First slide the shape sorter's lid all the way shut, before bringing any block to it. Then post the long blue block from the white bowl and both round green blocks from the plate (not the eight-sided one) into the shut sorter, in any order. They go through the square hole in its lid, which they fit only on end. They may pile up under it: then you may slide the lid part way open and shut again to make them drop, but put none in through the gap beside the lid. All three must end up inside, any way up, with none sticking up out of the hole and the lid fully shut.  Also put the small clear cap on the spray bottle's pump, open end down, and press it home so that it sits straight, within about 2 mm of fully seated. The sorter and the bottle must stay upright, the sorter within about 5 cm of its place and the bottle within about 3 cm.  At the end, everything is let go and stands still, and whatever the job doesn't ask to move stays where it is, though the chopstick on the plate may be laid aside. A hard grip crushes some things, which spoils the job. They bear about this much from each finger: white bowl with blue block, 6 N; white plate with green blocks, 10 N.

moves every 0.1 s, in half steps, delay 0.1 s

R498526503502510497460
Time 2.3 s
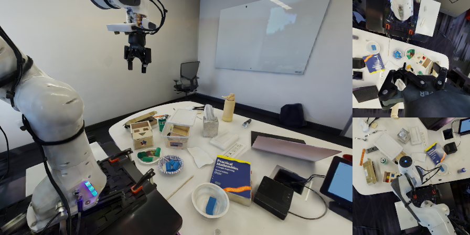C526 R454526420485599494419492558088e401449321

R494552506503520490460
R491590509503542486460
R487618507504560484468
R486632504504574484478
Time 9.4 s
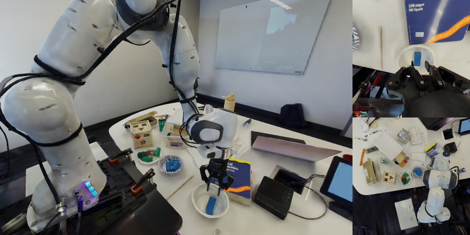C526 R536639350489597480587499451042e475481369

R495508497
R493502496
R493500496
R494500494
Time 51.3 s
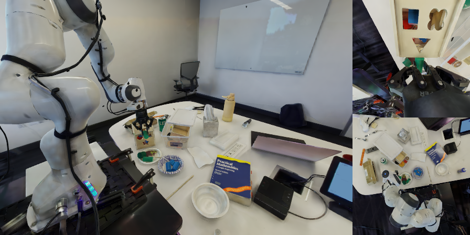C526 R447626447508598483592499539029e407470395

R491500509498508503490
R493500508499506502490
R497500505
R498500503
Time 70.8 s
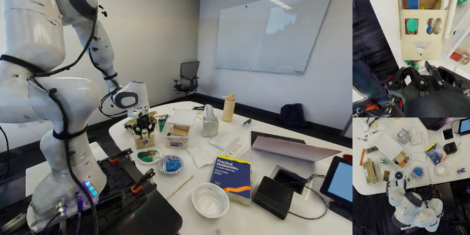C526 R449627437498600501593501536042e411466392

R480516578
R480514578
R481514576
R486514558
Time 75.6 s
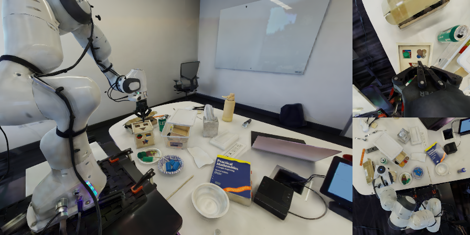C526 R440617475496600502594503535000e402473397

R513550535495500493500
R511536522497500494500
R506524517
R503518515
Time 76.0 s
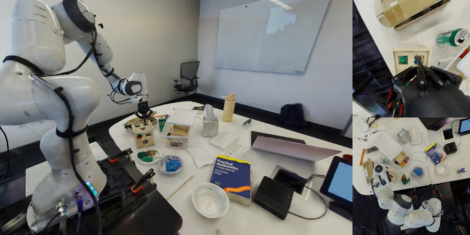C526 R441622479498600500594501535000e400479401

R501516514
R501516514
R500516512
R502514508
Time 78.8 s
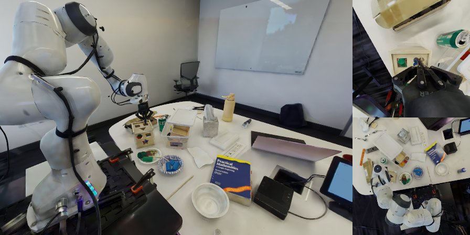C526 R441624480500600499594501535000e400481403

R508536507
R512526511
R508522514
R515520494
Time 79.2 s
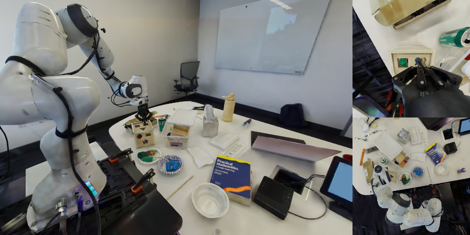C526 R440626479499600498594502535000e401482404

R521520475
R527518456
R529514443
R527506439
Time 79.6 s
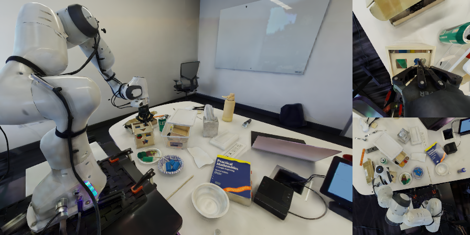C526 R443629475501600498594500535000e401482404

R523498437
R514492458
R507490474504500505500
R500474491505500503500
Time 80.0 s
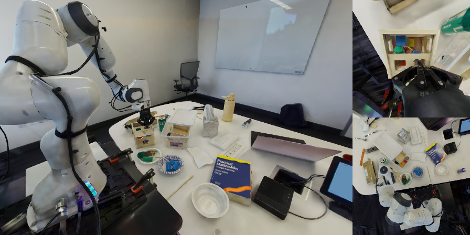C526 R446630468501600497594500535000e402480403

R496460503505500503500
R498446503
R499434502
R484440507501500510500
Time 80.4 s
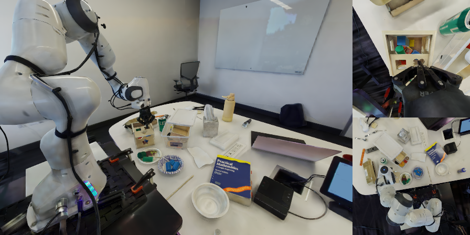C526 R446626468500600499594500535000e403477401

R466448516497500517500
R431470533496500532500
R406486550495498543500
R394510555494498552500
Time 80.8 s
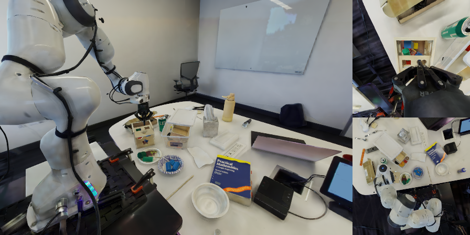C526 R439620470491600498593510535000e405474398

R395526554495498554500
R424546538495498550500
R451562526496498544500
R476562519498498529500
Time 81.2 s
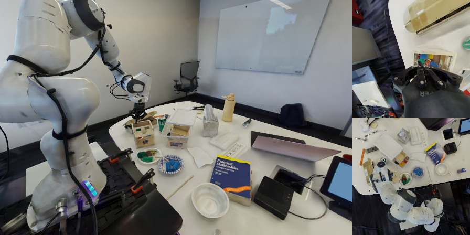C526 R424621475466594494587534535000e410476401

R489556517500498516500
R492538518501498510500
R489522519502500505500
R490514517
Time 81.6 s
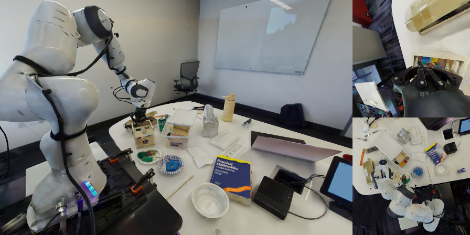C526 R423627475459591493584541536000e414482405

R494510515
R496510511
R496512511
R500512509
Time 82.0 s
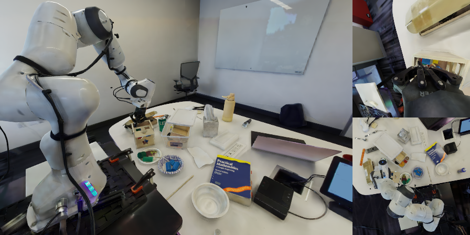C526 R422627476458590493584542535000e414482406

R502510505
R503506502
R503502502
hold
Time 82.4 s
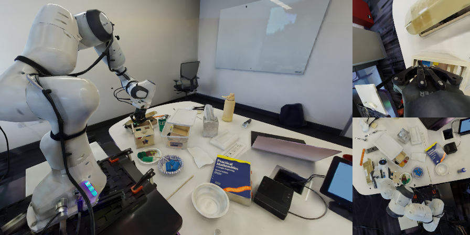C526 R421629477457590494583543535000e413484407

hold
hold
hold
hold
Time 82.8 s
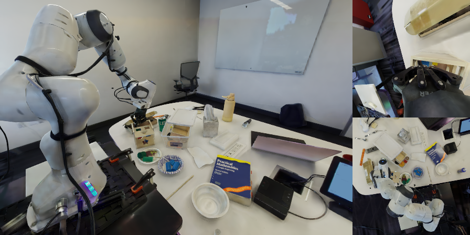C526 R422629478457590494583543536000e413484407

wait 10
R497506494
R491510491
R492518493
R493526496
R496532503
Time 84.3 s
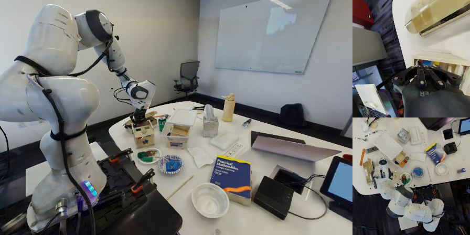C526 R421629476456590493583543535000e413484407

R500536504
R499532506
R500526509
R501520514
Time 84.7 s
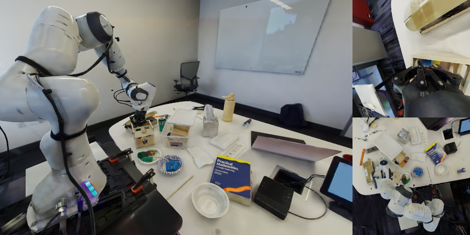C526 R421632475456590492583543535000e413485408

R505516516
R513514518506500494500
R521510521509500489500
R530508524513500477500
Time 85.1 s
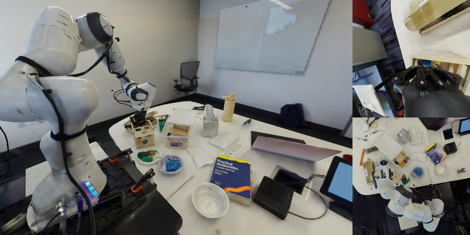C526 R421632475457590493584543535000e412486408

R535504524513502468500
R535502519515502460500
R535500515515504456500
R536498513515506456500
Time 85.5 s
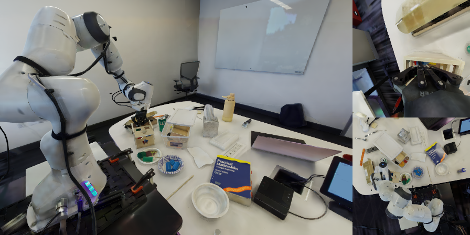C526 R426633479470595499588528537000e409485407

R540498511515506456500
R543500510513506464500
R541500509509506471500
R533482507503504479500
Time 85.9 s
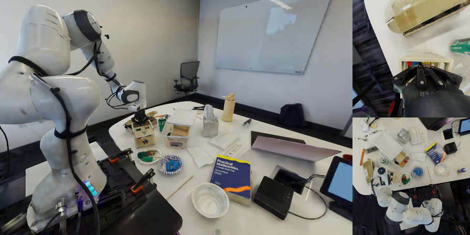C526 R430633481489599507593508537000e401485406

R528464507497504485500
R527440501491502488500
R521420496489500491500
R531426469488500493500
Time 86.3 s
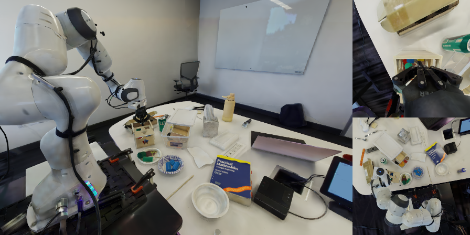C526 R435629481497600506593501536000e398483404

R543440444487502495500
R550474418489502496500
R555500405492502498500
R535510428
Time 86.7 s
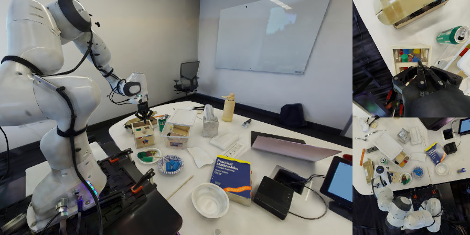C526 R442622475499600501594500534000e398478401

R519510458
R504502489
R495496504504494500500
R492494510504494500500
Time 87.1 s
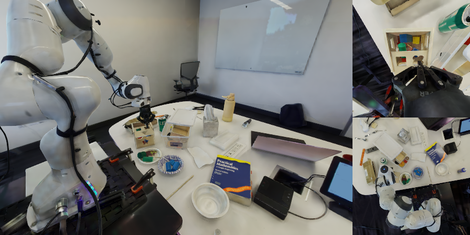C526 R447624466500600497594501533000e399477400

R494492510504496500500
R494492510504496500500
R494492510504496500500
R496494507
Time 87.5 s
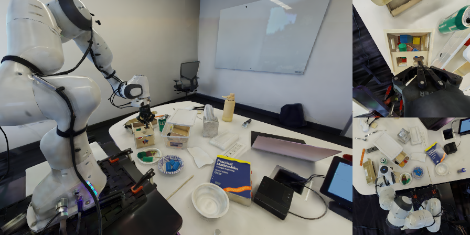C526 R446624467500600498594501534000e399477400

R501496503
R503496499
R504498497
hold
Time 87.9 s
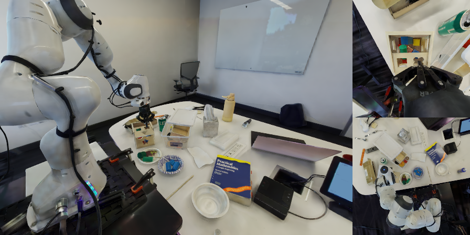C526 R446623468500600500594501535000e400476399

hold
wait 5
R501514503
R501526503
R503536504
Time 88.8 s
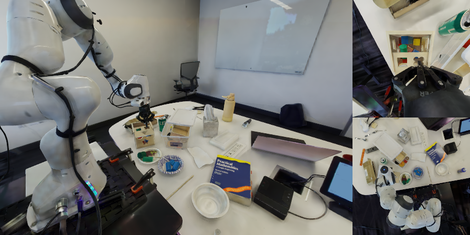C526 R446623468499600500594501535000e401476399

R504544505
R506538506
R506528510
R507520513
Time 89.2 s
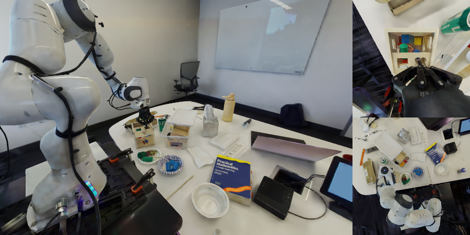C526 R445627466500600499593500536000e401477401

R504516514
R510514499
R514514483
R518512471
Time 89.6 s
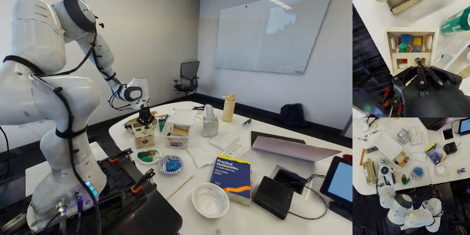C526 R446627466500600499593500536000e401478401

R520510461
R512508466
R505504478
R500484488
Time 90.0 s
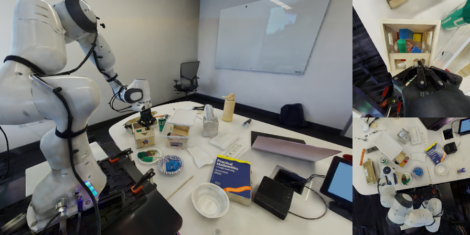C526 R448629463501600499593500536000e402478401

R495466497
R495448497
R496434495
R476436503491500509500
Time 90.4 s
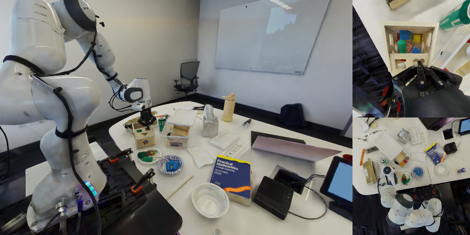C526 R449626463501600500593499536000e402476400

R450446507481502514500
R416464524468504525500
R393478541456506533500
R396500538448510535500
